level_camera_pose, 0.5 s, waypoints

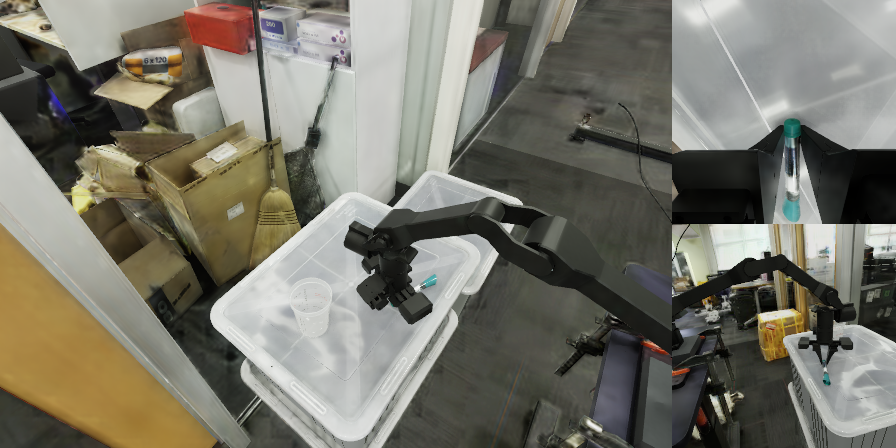R 107 712 462, 11 99 3, -49 3 87, 12. Camera 729, -3 70 71, 100 5 0
R527678365511599503451503587012

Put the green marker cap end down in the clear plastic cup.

R524661365492600503461495592007
